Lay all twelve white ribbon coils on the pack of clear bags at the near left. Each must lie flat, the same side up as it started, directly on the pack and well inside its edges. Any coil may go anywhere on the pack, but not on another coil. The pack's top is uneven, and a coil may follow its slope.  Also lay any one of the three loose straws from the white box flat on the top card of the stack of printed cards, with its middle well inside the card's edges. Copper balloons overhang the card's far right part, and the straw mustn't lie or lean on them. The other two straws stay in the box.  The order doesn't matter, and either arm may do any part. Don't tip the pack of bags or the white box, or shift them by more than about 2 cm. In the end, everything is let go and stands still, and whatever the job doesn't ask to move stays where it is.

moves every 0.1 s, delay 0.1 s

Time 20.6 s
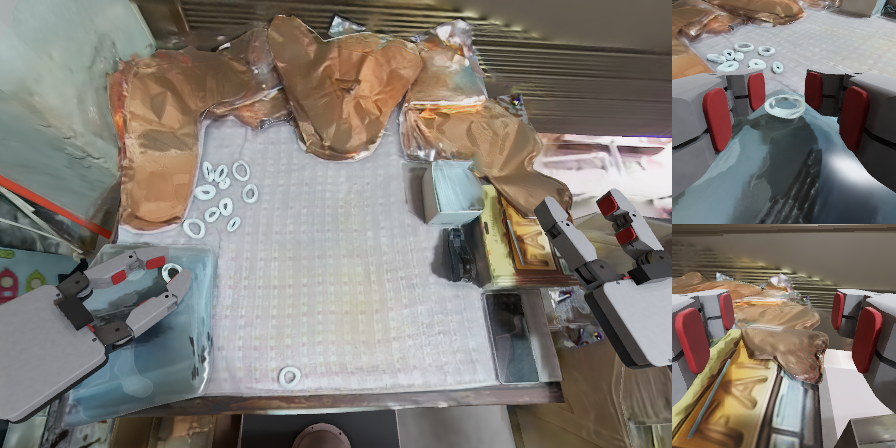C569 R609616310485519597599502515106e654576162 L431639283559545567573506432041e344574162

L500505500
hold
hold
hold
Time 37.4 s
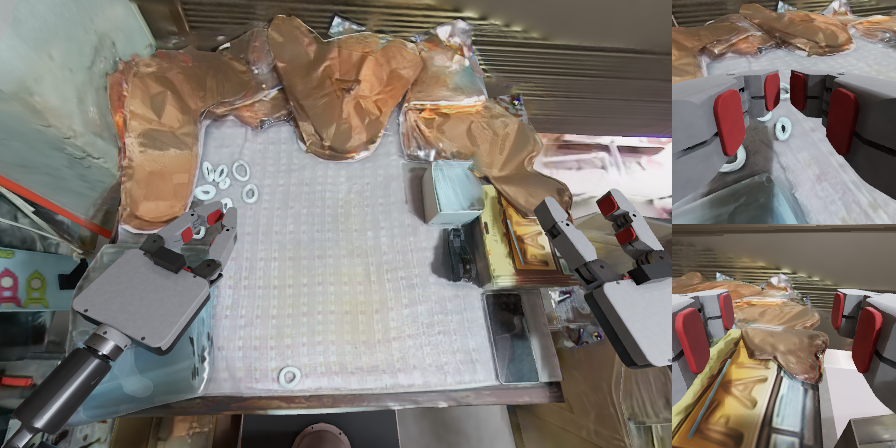C569 R609616310485519597599502515106e654576162 L451637310536536586592504460017e394605165

hold
hold
hold
hold
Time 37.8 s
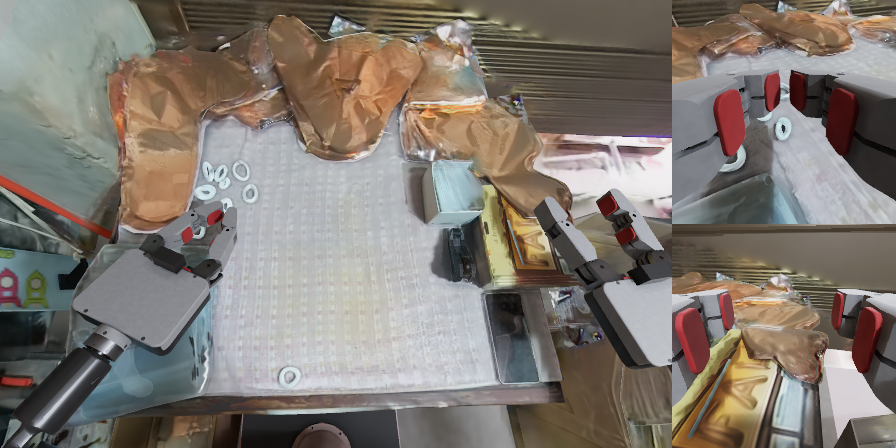C569 R609616310485519597599502515106e654576162 L451637310536536586592504460017e394605165

hold
hold
hold
hold
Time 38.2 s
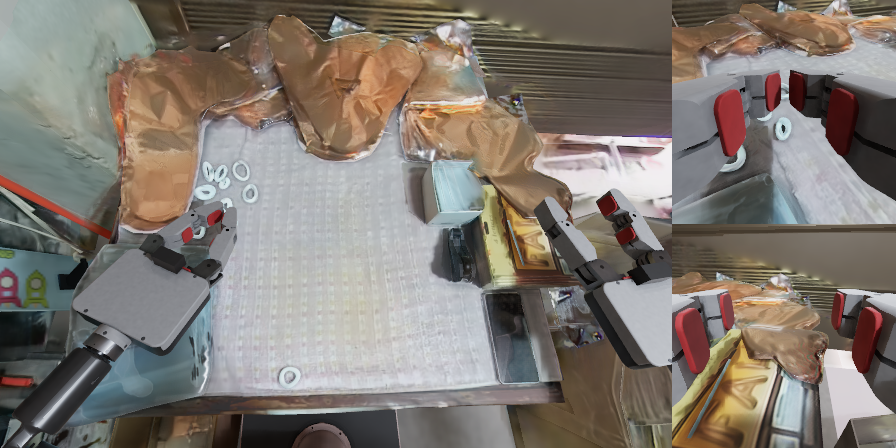C569 R609616310485519597599502515106e654576162 L451637310536536586592504460017e394605165

hold
hold
hold
hold
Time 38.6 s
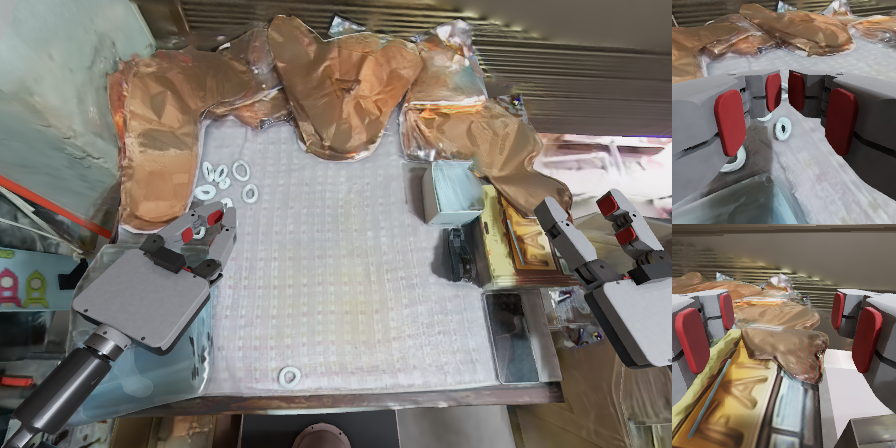C569 R609616310485519597599502515106e654576162 L451637310536536586592504460019e394605165

hold
hold
hold
hold
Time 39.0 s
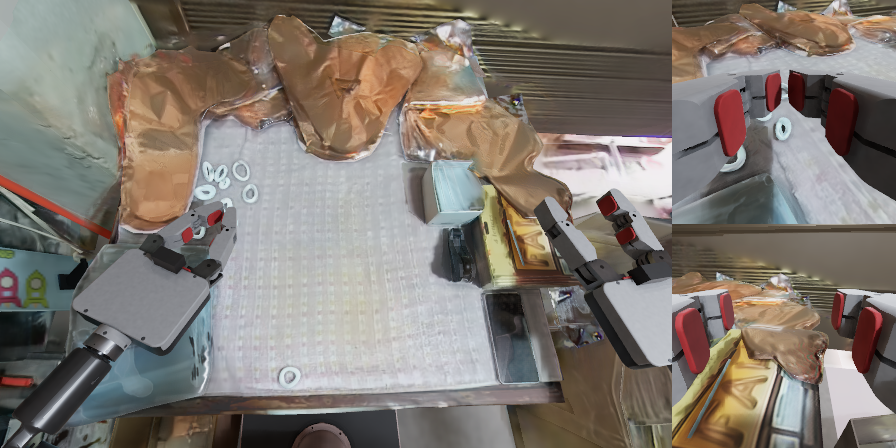C569 R609616310485519597599502515106e654576162 L451637310536536586592504460019e394605165

hold
hold
hold
hold
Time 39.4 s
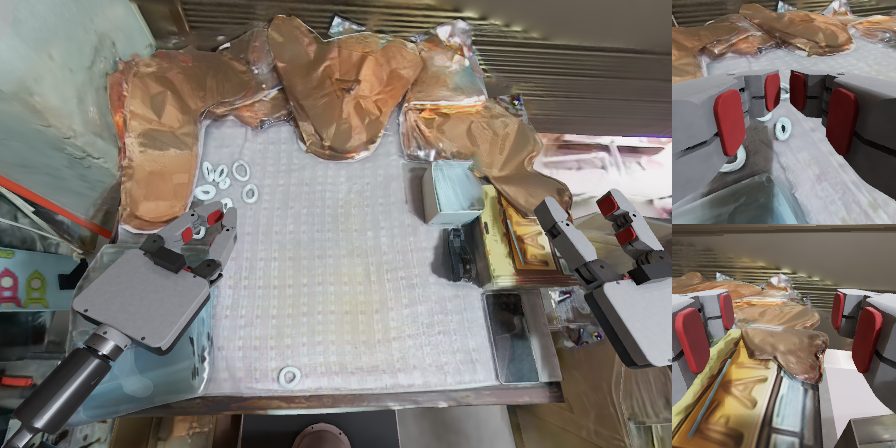C569 R609616310485519597599502515106e654576162 L451637310536536586592504460019e394605165

hold
hold
hold
hold
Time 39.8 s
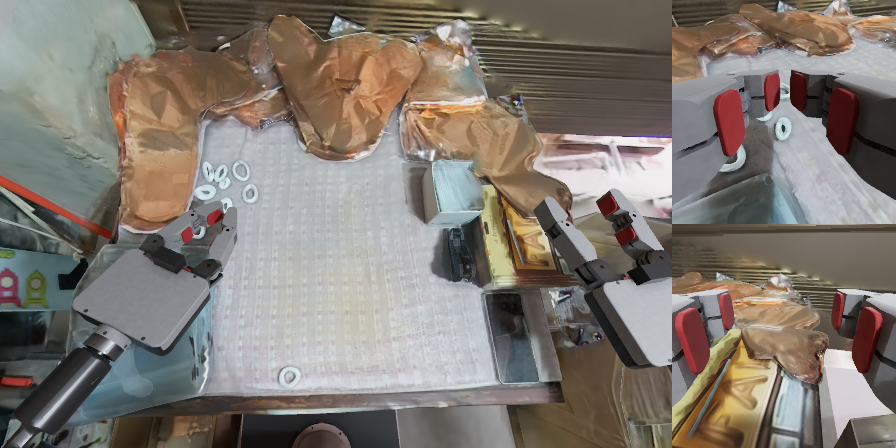C569 R609616310485519597599502515106e654576162 L451637310536536586592504460019e394605165

hold
hold
hold
hold
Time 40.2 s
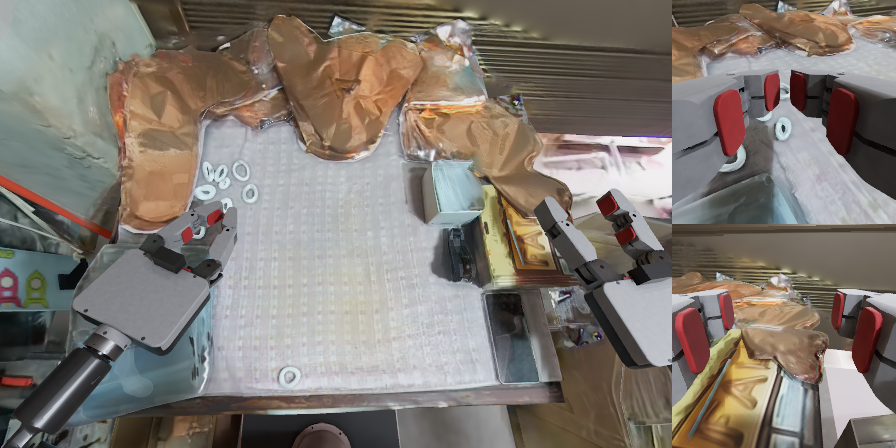C569 R609616310485519597599502515106e654576162 L451637310536536586592504460018e394605165

hold
hold
hold
hold
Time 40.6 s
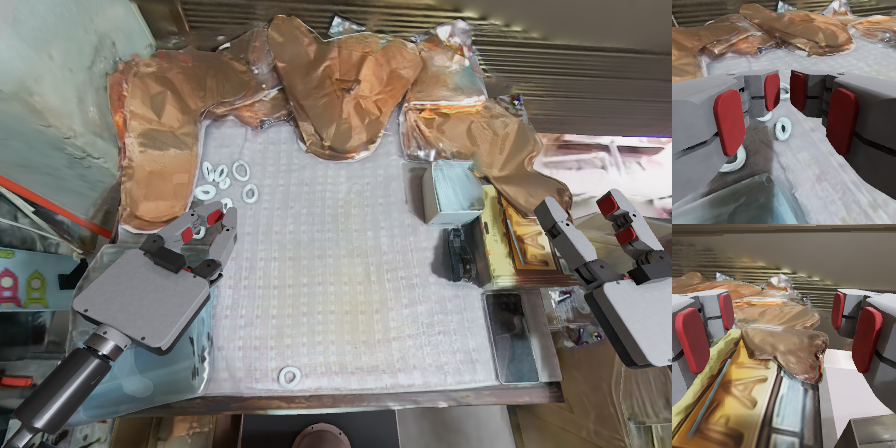C569 R609616310485519597599502515106e654576162 L451637310536536586592504460017e394605165

hold
hold
hold
hold
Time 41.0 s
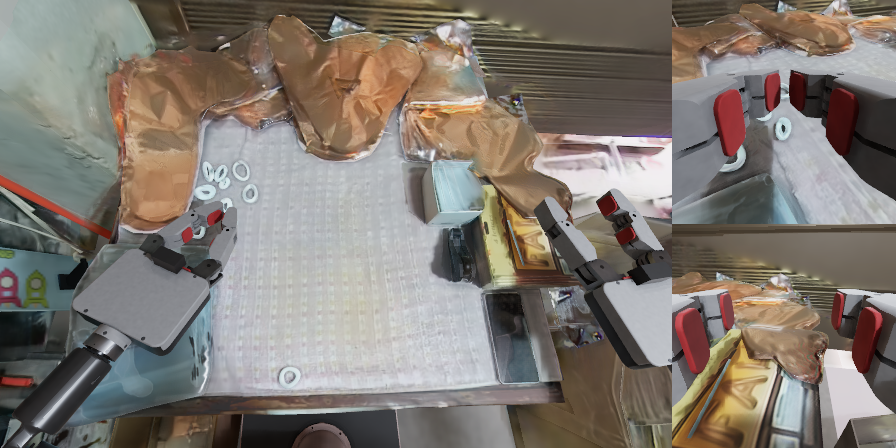C569 R609616310485519597599502515106e654576162 L451637310536536586592504460017e394605165

hold
hold
hold
hold
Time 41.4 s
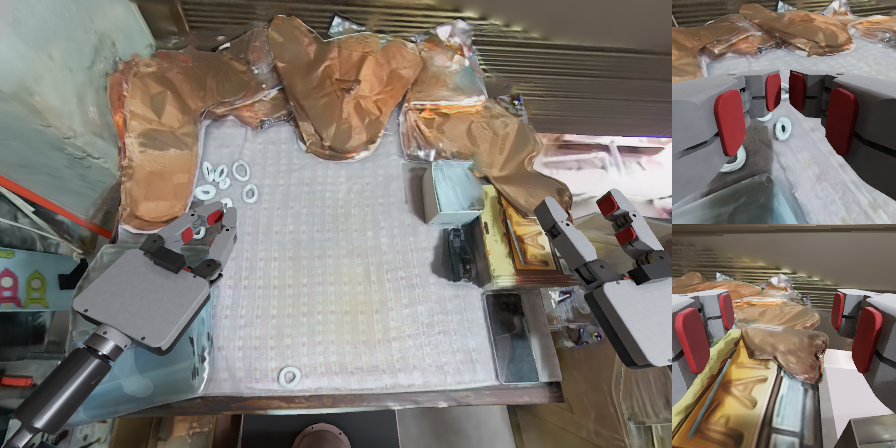C569 R609616310485519597599502515106e654576162 L451637310536536586592504460018e394605165

hold
hold
hold
hold
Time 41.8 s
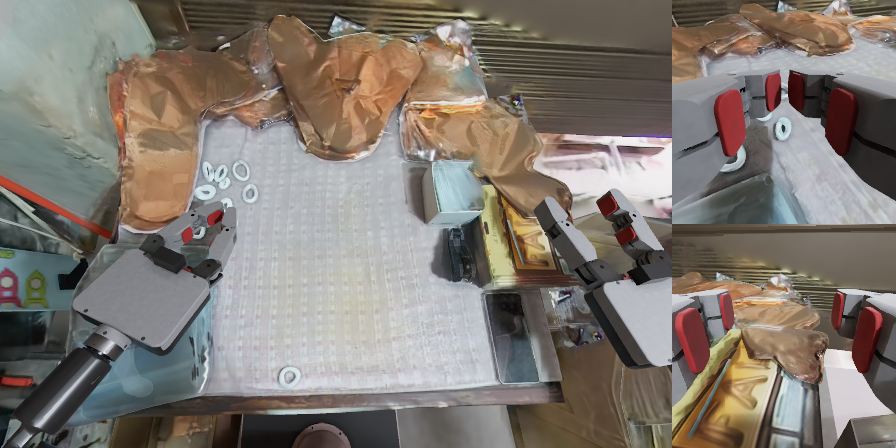C569 R609616310485519597599502515106e654576162 L451637310536536586592504460018e394605165

hold
hold
hold
hold
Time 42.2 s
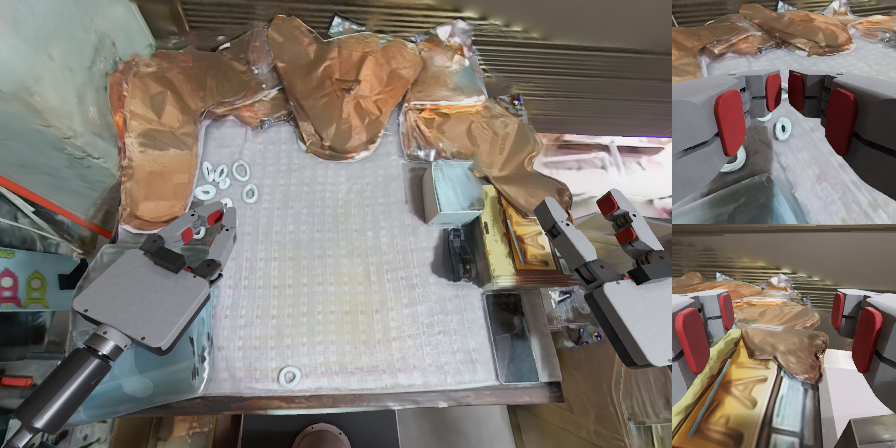C569 R609616310485519597599502515106e654576162 L451637310536536586592504460019e394605165

hold
hold
hold
hold
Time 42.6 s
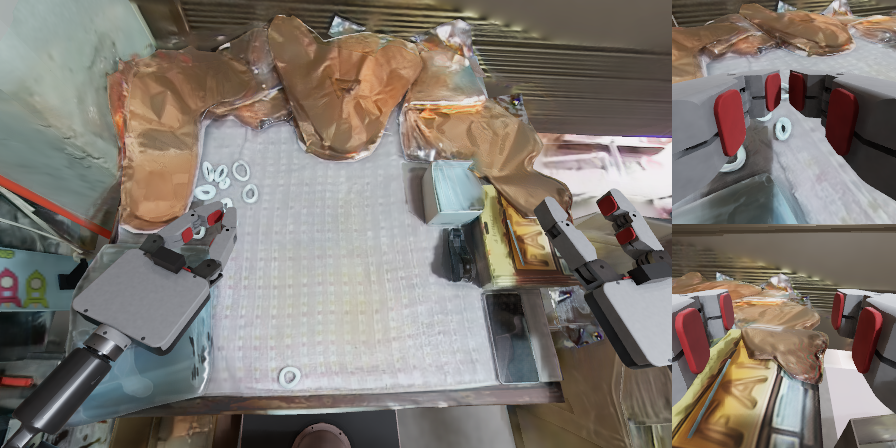C569 R609616310485519597599502515106e654576162 L451637310536536586592504460019e394605165

hold
hold
hold
hold
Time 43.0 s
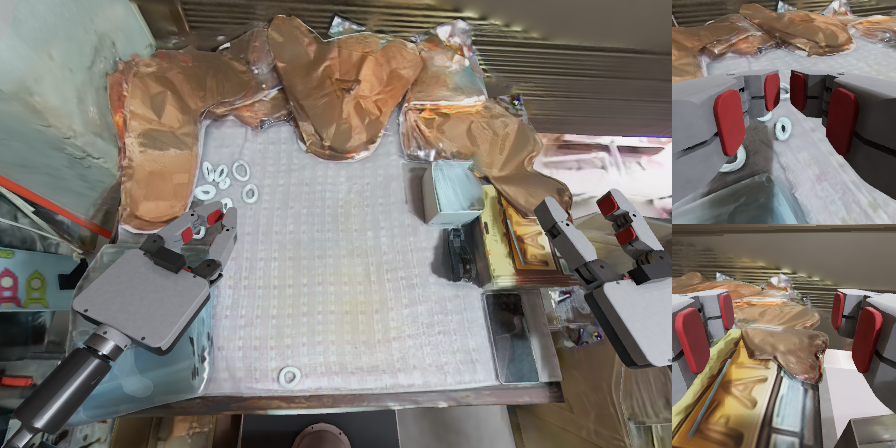C569 R609616310485519597599502515106e654576162 L451637310536536586592504460019e394605165

hold
hold
hold
hold
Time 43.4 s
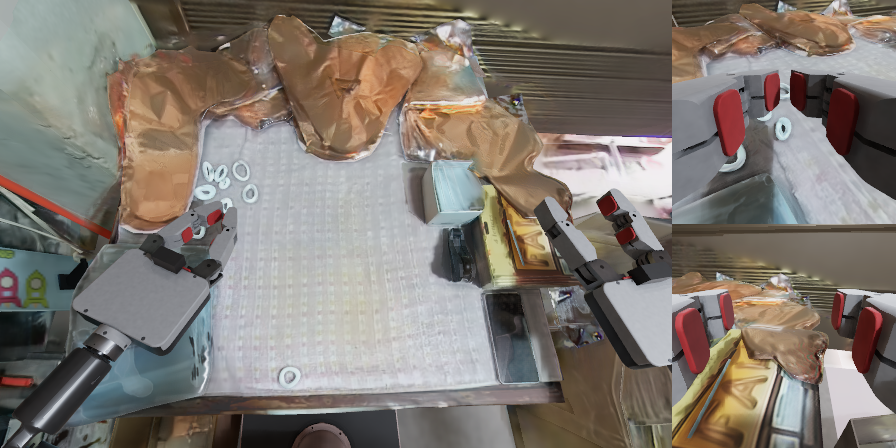C569 R609616310485519597599502515106e654576162 L451637310536536586592504460019e394605165

hold
hold
hold
hold
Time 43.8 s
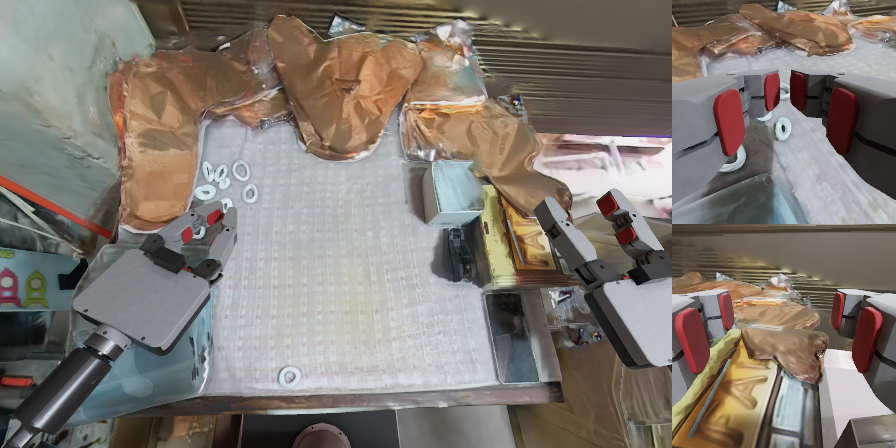C569 R609616310485519597599502515106e654576162 L451637310536536586592504460018e394605165

hold
hold
hold
hold
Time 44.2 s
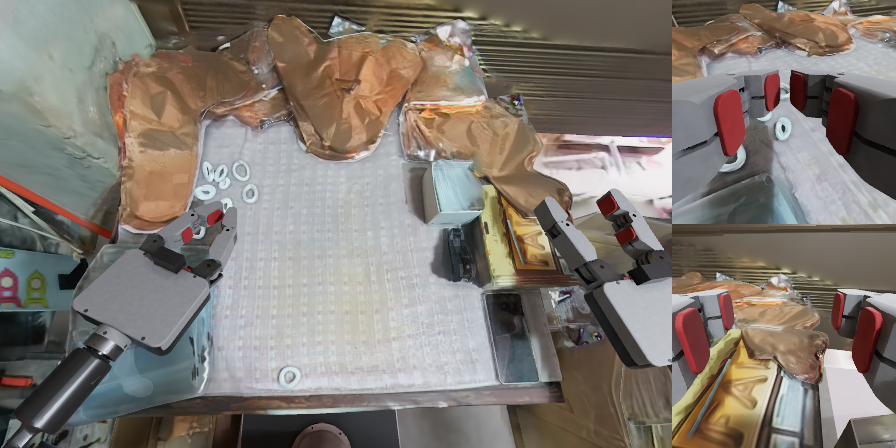C569 R609616310485519597599502515106e654576162 L451637310536536586592504460017e394605165

hold
hold
hold
hold
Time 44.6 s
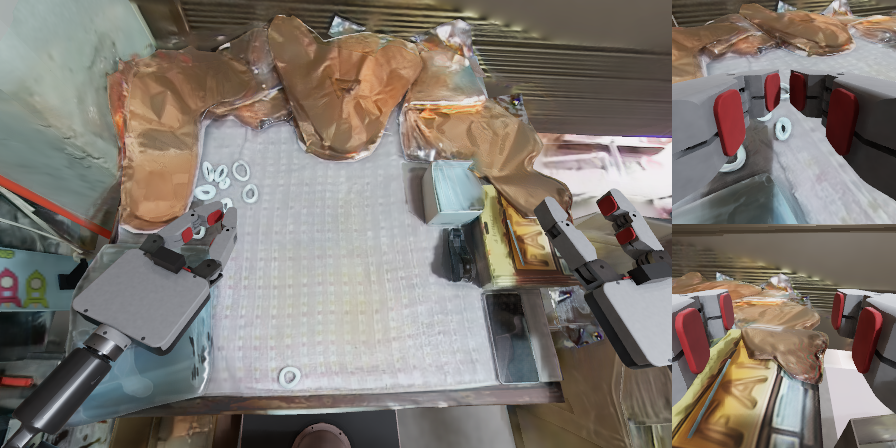C569 R609616310485519597599502515106e654576162 L451637310536536586592504460017e394605165

hold
hold
L499504499500502500525
L499509499501503499525
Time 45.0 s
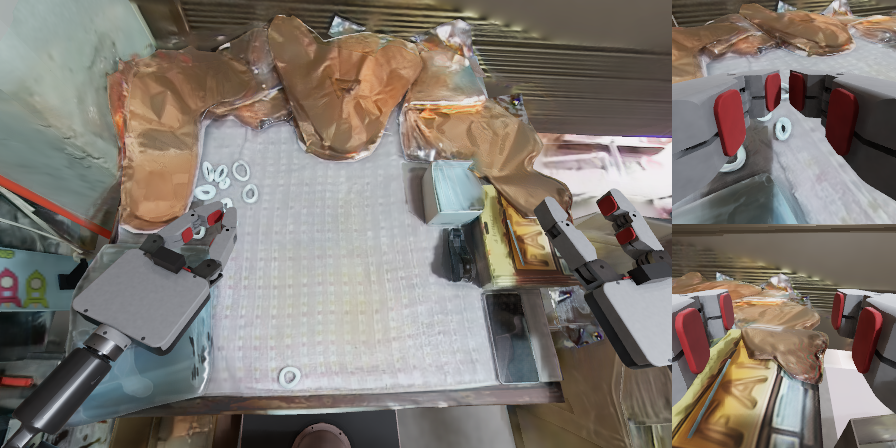C569 R609616310485519597599502515106e654576162 L451638310537537586591504459036e393605165

L497515499502505499508
L496519498502506499500
L496517499502505499500
L497514499501503499500
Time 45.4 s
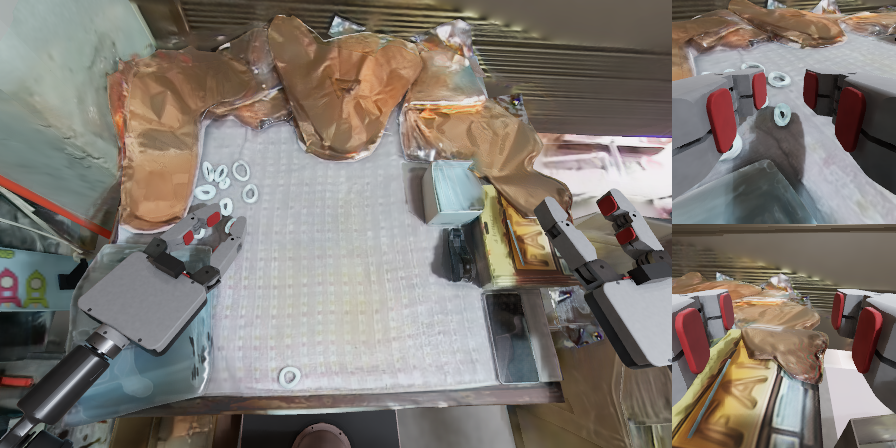C569 R609616310485519597599502515106e654576162 L451645309544533584588503453043e388604165

L498510500
L499508500
L499506501
L500506501
